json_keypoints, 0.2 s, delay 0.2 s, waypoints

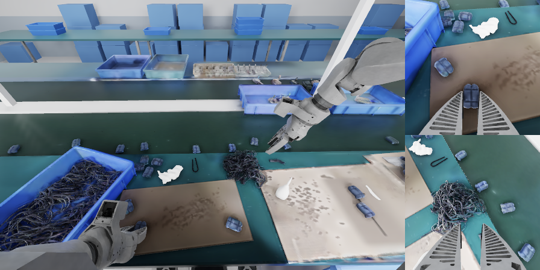R 359 -261 112, 15 31 -94, 90 -44 0, 44. L 77 226 25, 47 -4 -88, -9 -100 0, 32. Base. Camera -108 23 596, 75 -1 -67, -1 -100 0
{"right": {"points": [340.8, -298.4, 225.1, 330.0, -247.2, 112.4, 387.6, -275.7, 112.2]}, "left": {"points": [21.3, 231.0, 131.1, 75.1, 199.8, 25.2, 79.8, 251.9, 25.2]}, "base": [0.0, 0.0, 0.000]}

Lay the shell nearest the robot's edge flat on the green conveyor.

{"right": {"points": [341.6, -298.4, 225.4, 330.1, -246.6, 112.8, 389.2, -275.8, 112.7]}, "left": {"points": [21.5, 230.1, 131.3, 75.7, 202.2, 25.2, 79.3, 249.5, 25.2]}, "base": [-0.3, 0.0, 0.000]}
